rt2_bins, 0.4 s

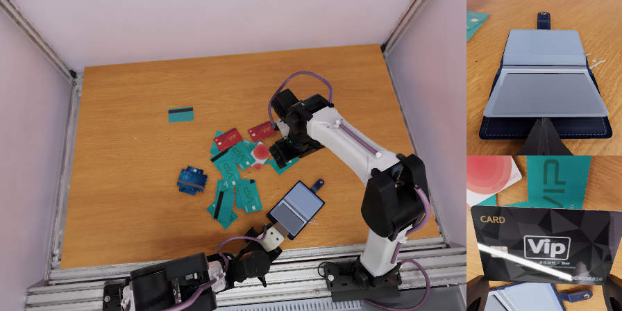R 337 -154 75, -7 -3 -100, 37 -93 0, 84. L 144 -90 16, 57 -70 -43, -77 -63 1, 0. Camera 68 32 864, 34 -1 -94, -9 -100 -2

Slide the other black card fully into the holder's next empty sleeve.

0 98 134 128 126 137 73 33 127 128 128 129 128 127 255
